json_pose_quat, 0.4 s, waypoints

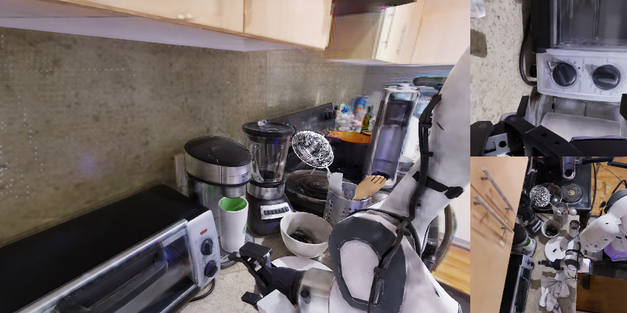R 521 213 113, 91 5 -41, 41 0 91, 87. Camera 281 488 524, 63 -69 -36, -74 -68 1
{"arm": {"position": [0.521, 0.213, 0.113], "rotation": [0.372, 0.584, 0.602, 0.399], "gripper": 0.087}}

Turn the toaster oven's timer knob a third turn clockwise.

{"arm": {"position": [0.545, 0.214, 0.087], "rotation": [0.400, 0.560, 0.601, 0.407], "gripper": 0.043}}
